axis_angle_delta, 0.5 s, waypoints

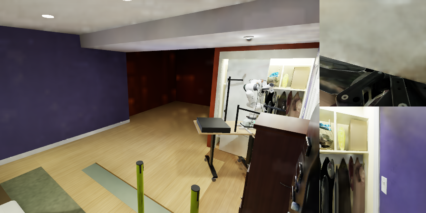R 377 -357 539, 82 -25 -51, 49 -15 86, 0. Camera -2634 1396 1067, 96 5 -26, 5 -100 0

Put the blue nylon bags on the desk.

position: -5.1 -6.7 8.7; rotation: -0.16 -0.87 0.47 9.9; gripper: 4.0
